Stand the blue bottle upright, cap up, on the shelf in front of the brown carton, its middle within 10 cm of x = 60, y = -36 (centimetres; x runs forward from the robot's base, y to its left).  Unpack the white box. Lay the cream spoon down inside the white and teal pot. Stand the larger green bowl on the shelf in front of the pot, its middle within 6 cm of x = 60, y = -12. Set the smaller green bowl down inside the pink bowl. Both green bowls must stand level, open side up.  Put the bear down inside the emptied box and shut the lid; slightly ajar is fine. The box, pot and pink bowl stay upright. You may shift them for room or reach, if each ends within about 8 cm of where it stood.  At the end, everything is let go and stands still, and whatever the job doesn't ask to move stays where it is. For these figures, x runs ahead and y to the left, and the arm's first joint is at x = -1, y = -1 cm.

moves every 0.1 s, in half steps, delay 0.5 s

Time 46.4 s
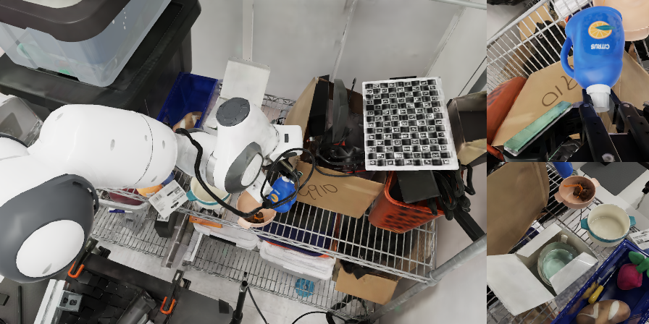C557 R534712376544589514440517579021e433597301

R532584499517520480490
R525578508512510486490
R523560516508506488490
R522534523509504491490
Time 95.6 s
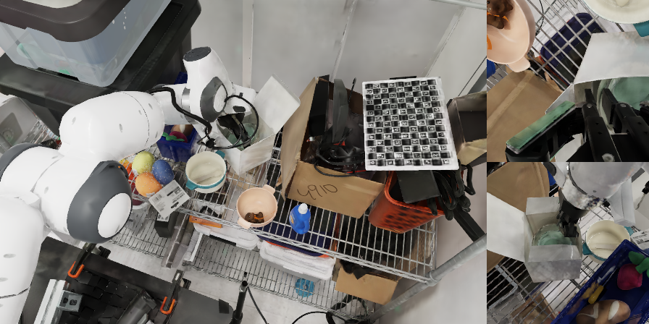C557 R504731414533594492454523586015e433626319

R516514517
R514514516
R512512515
R509508514
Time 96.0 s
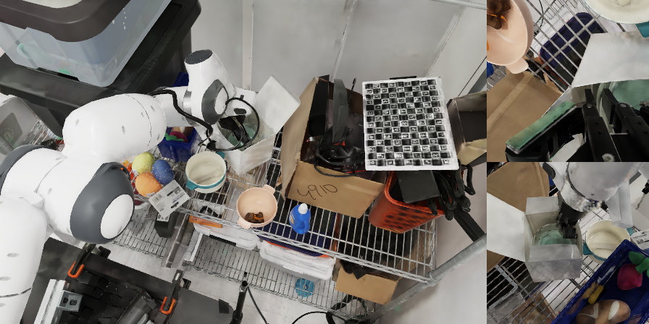C557 R505732414533594492454523586015e434627319

R505502512
R501498507
R498496504
R497496501
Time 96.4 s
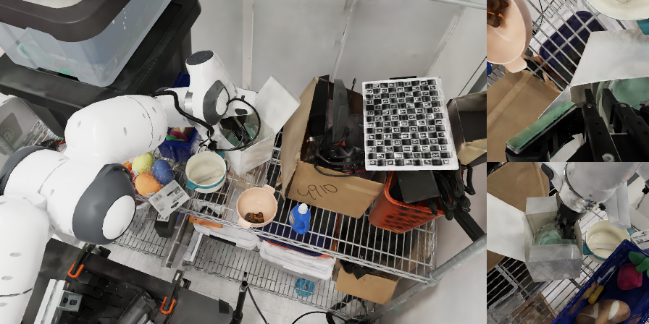C557 R506734414533594492454523586015e434629319

R496498498
R497498496
R496500495
R498500495
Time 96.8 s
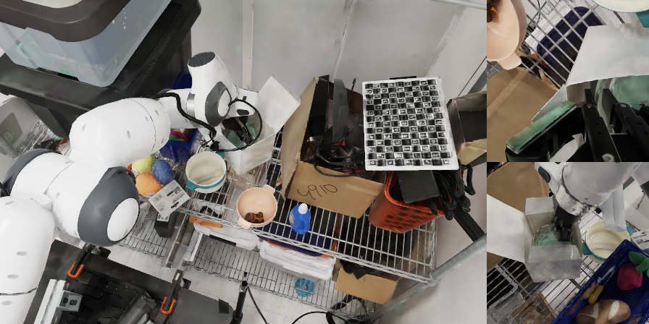C557 R507734416534594494454522586015e435631319

R498500495
R498500495
R498500495
R498498495
R498498495
R498498495500498500484
R498498495500500500484
R497498496500500500486
R499496497500500500494
R496498498500500500495
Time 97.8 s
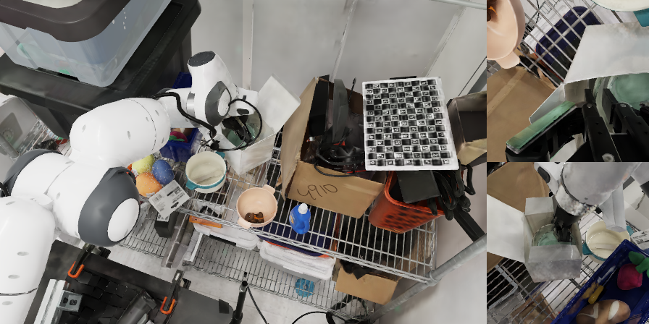C557 R507734416534594494454522586015e435631319

R496498498500500500495
R496498498
hold
hold
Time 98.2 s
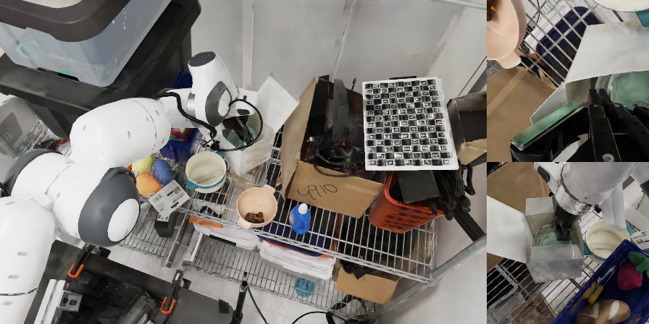C557 R507734416533594494454522586005e435631319

hold
R504480502
R504460500
R509436500
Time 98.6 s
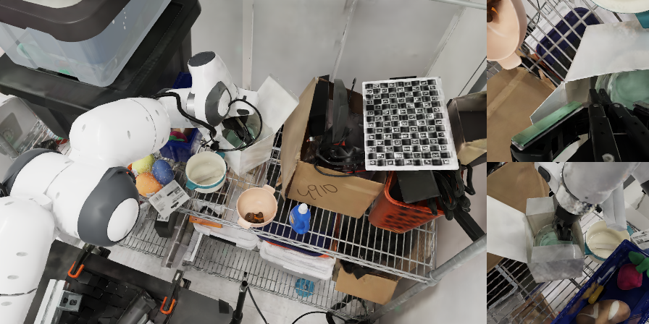C557 R507734416533594494454522586005e435630319

R510420498
R512410495
R511408492
R500412504
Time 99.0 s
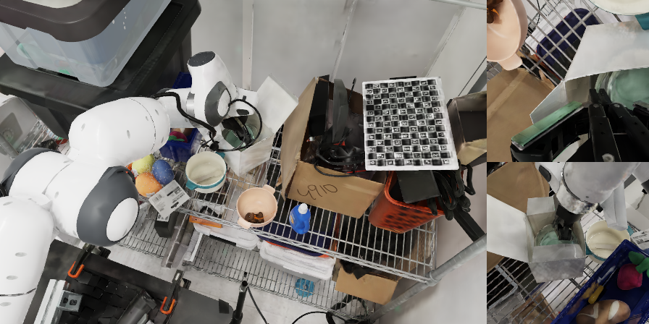C557 R507733416533594494454522586005e434629319

R487418516498500504495
R484418519503498520495
R487414520510496532495
R494416517515496541495
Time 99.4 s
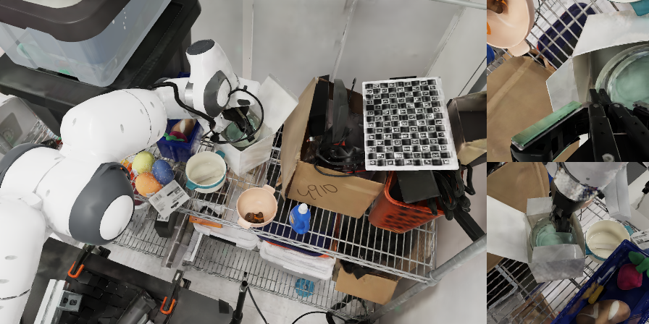C557 R508722417534594495454521586005e434624318

R503420511516496544495
R507448508512498533495
R504472509508500520495
R501494512503500511495
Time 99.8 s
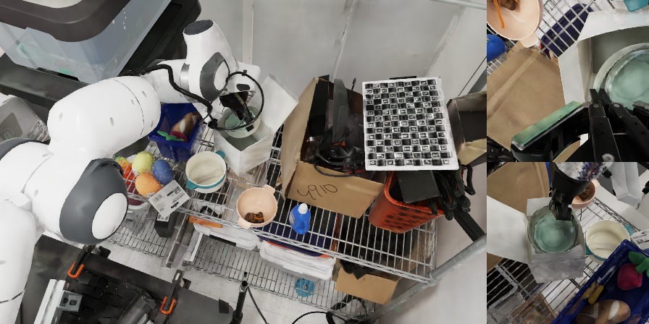C557 R505710418529596496452518586004e435619315

R495502513502500505495
R495504513
R501502512
R505500512
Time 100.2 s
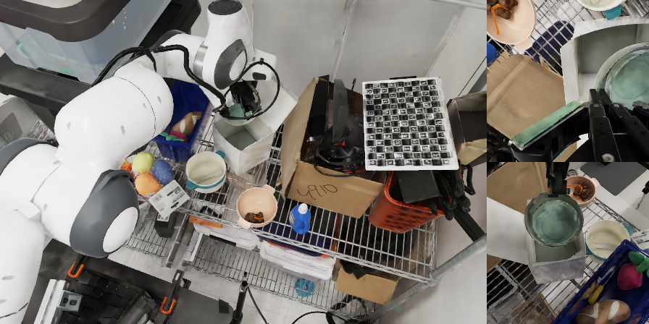C557 R506700418513599502449505586004e439617312

R509496514
R511490513
R510490507
R507490504
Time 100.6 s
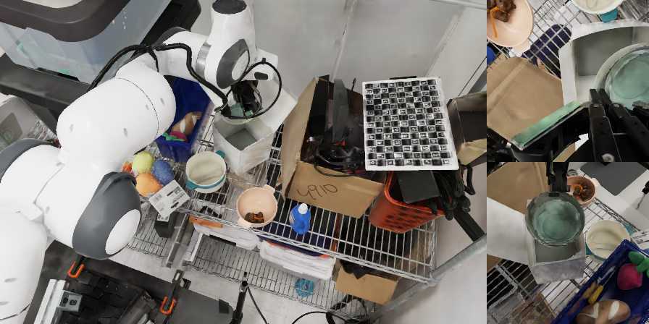C557 R505701418511599502448504585004e440618312

R504494502
hold
hold
hold
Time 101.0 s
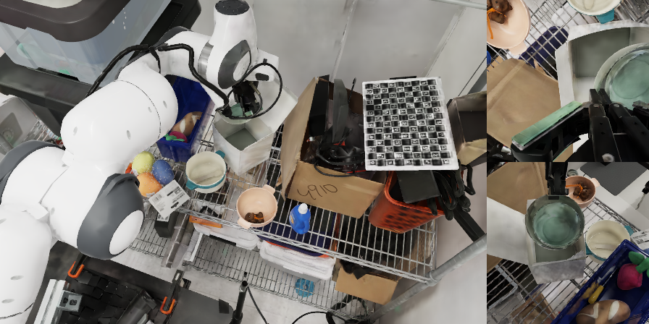C557 R505701419510599503448503586004e440620313

hold
hold
hold
hold
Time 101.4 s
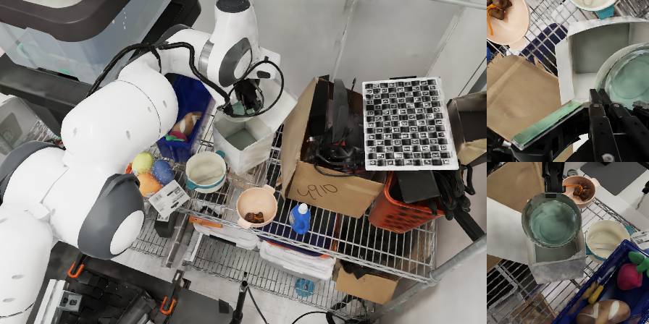C557 R506700420511599503448503586004e440620313

R490502470502498505495
R482504443503498511495
R468506396507494517495
R455502356509492522495
R438508327508490524495
R421520307506490523495
R406560301502492519495
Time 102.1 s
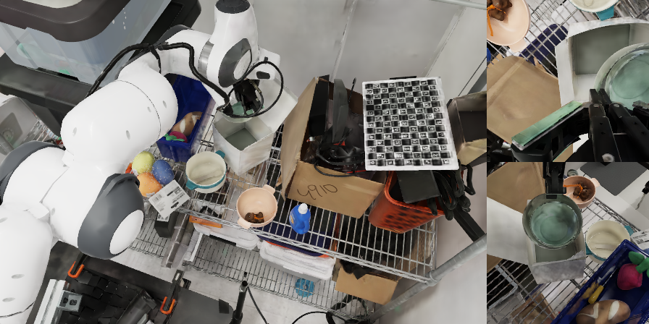C557 R505701418509600503448502585004e440617311

R396596303498494513495
R398620317498494508495
R410616337
R423606353
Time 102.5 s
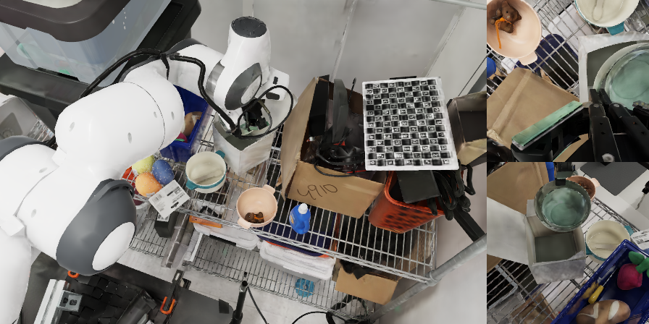C557 R506701404500600509446492584004e441604302

R432598362
R445598393
R456602424504498497495
R471586465505498498495
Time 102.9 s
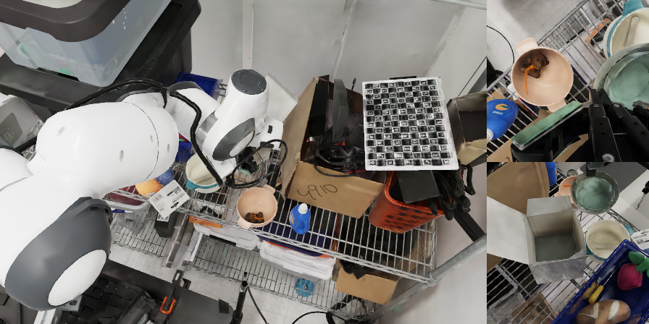C557 R498716381493599507445490583004e440593293

R482578495505498498495
R495560518505498498495
R505546530505498498496
R509530536505496498496
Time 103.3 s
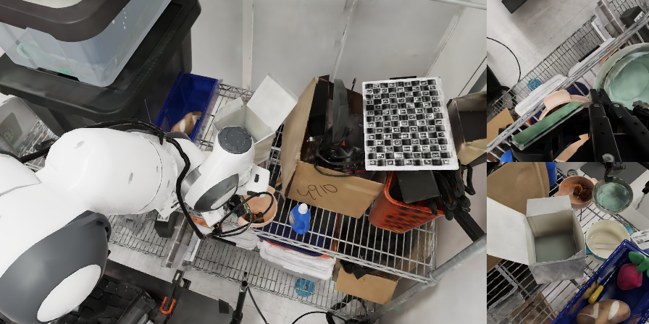C557 R491735362493600507445490583004e441592290

R508520533505496498496
R502514526505496498495
R495510518
R493510514
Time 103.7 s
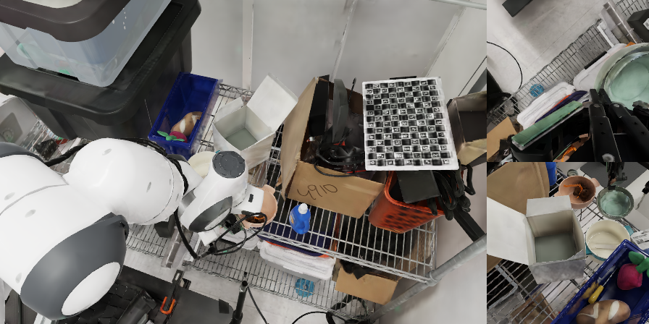C557 R489747358493600506446491583004e444597293

R489508512
R489508512
R490508511
R491508509
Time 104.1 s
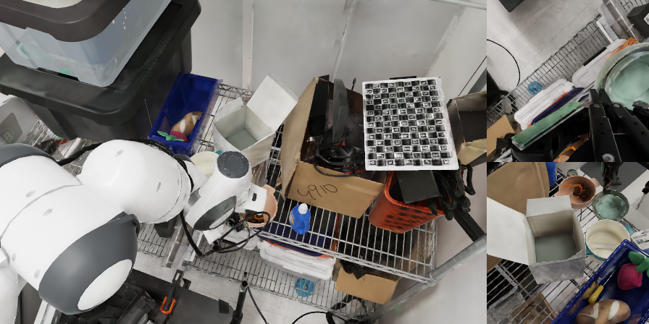C557 R491749361493599508446490583004e446599294

R493508505
R496508500
R496506495
R496506494
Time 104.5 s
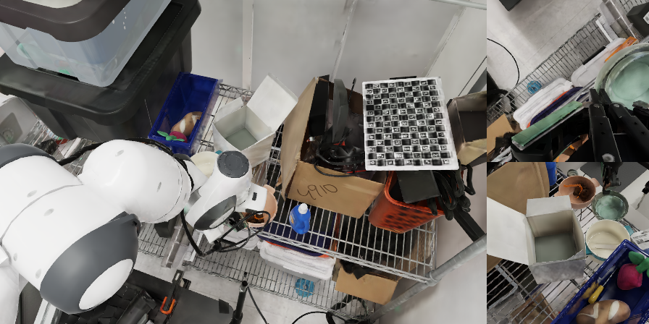C557 R491749362494599508445490583004e446600294

R496506494
R496506494
R496506494
R496506494
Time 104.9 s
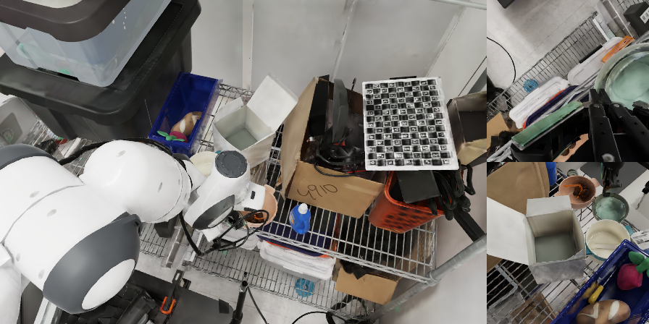C557 R490749363494599510445488582004e446600294

R496506494
R496506494
R496506494
R496506494498500499514
R496506494
R496506494
R502498496498500499495
R503490499498500499490
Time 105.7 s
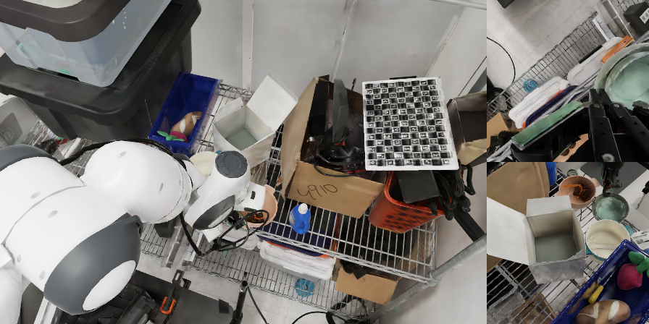C557 R490749363493599510444488582004e447600294

R503488499498500499492
R503488499
R503488499
R503488499
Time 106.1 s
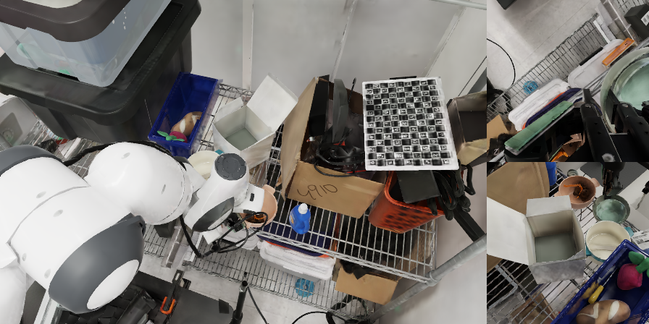C557 R490752363493599509444489582017e447601295

R503488499
R501490498
R499494497
R499496497
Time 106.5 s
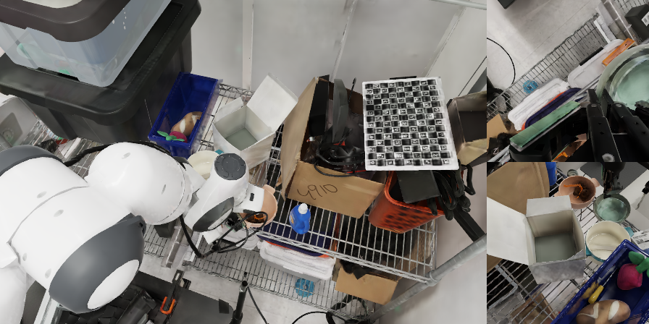C557 R490751363493599509443489582008e447601295

R500476496500502500500
R503454495500504500500
R513446496498516499507
R521446498496528500507
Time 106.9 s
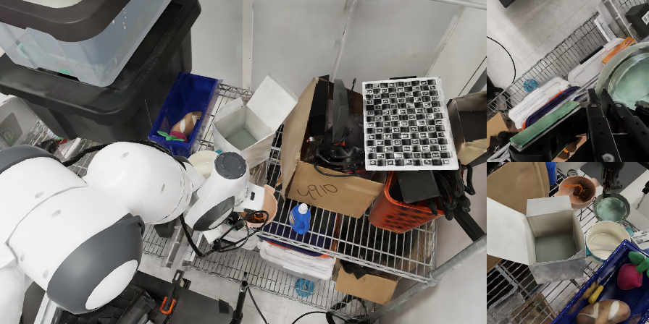C557 R490750363494599509444489582008e447600294

R536458500494546499514
R546470508492560498509
R556480518492570498517
R562488523491576500510
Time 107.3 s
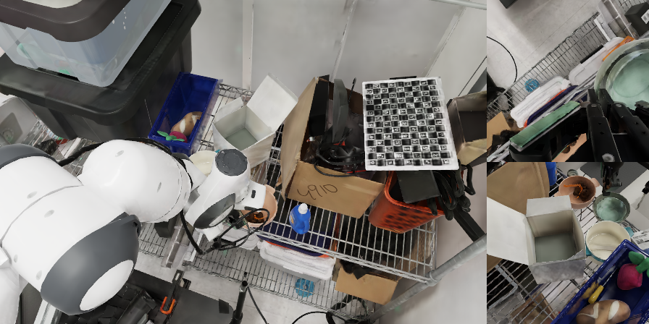C557 R491746363494599509446490583010e445599294

R562492527493576501517
R561500529493574501509
R551510528495562502512
R542518528497550501500
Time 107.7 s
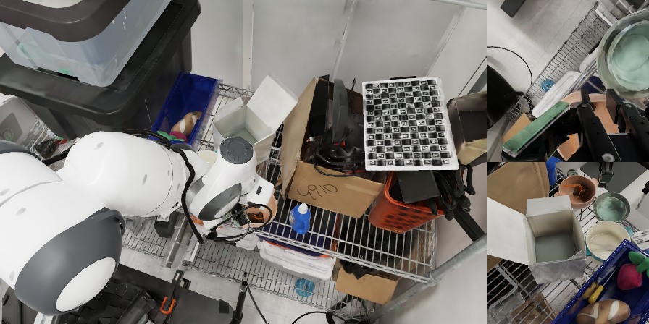C557 R497739362497600506466494594025e442596293

R526524524499532502500
R514526521501518503500
R505526516503508504500
R502524514503504504500
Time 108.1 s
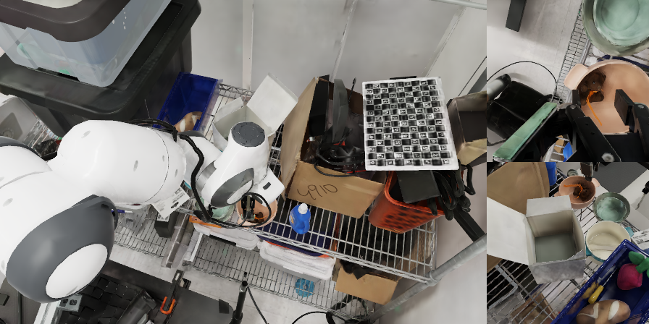C557 R507734364501600500507500600043e440597297

R501522512
R502520510
R501514507
R500508504
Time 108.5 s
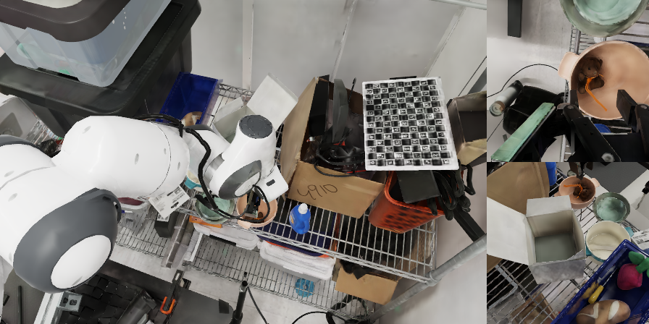C557 R510734365502600498519501598047e440600299

hold
hold
R501496498
R499496497
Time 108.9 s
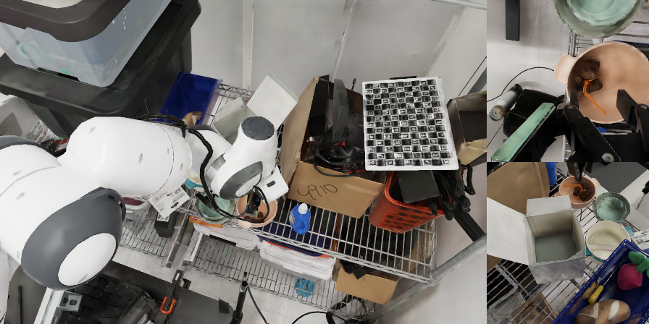C557 R510737367500600499521501598047e441601300

R499496497
R499496497
R499496497
R499496497
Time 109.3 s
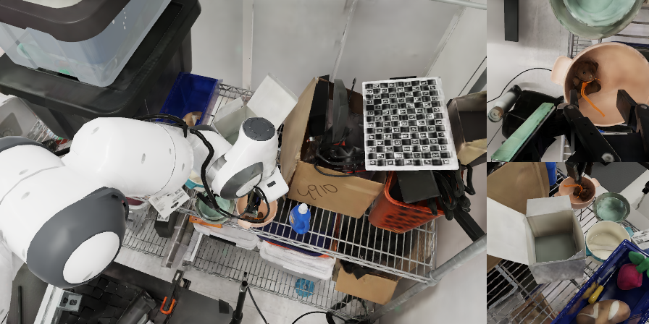C557 R510737367500600499521501598047e441602301

R498498499
R496498498
R498514499
R498532499
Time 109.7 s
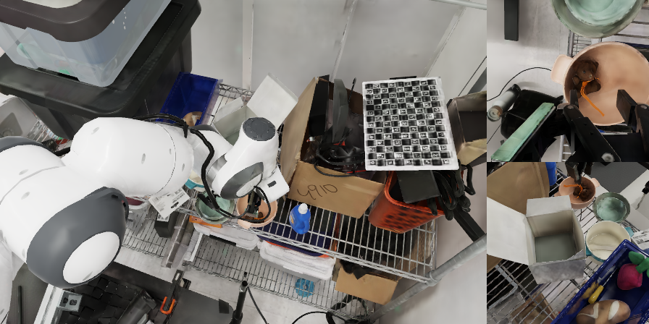C557 R510737367500600499520501598047e441603301

R500548500
R501562503
R504568506
R506568510
R507564513
R510562516
R511558522
R511554526
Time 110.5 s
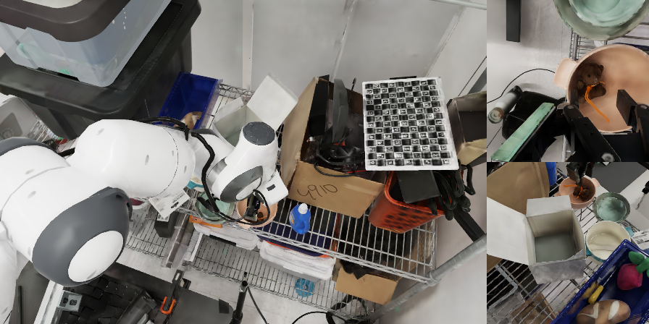C557 R510741366499600498520502598047e442604302

R511548526
R511542526
R510534521
R507532517
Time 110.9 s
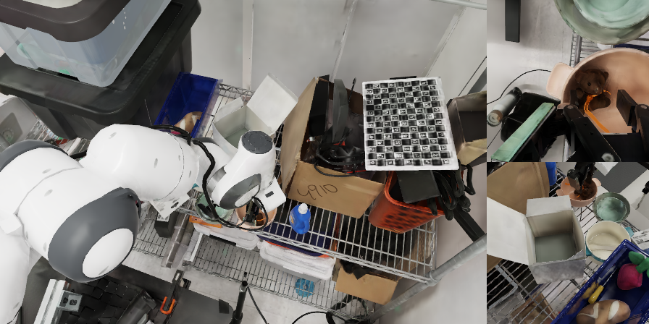C557 R509749366500600498520502598047e443608304

R504530513
R504530513
R503530513
R503530511
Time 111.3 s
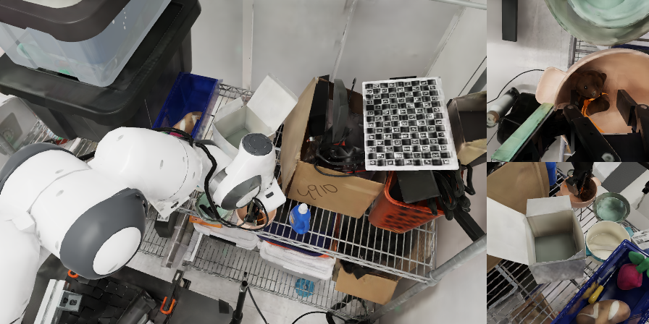C557 R510752368500600498519502598047e444612306

R502528510
R501528507
R501528507
R501528507
